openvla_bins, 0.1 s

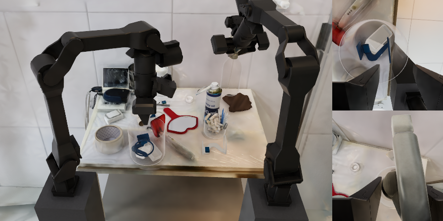R 234 -197 1127, -11 34 93, 98 -12 16, 27. L -59 20 936, -1 88 48, 2 48 -88, 41. Camera 741, 0 -81 -59

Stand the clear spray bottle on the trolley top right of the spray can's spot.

119 124 144 128 129 129 50 128 128 128 128 128 128 120
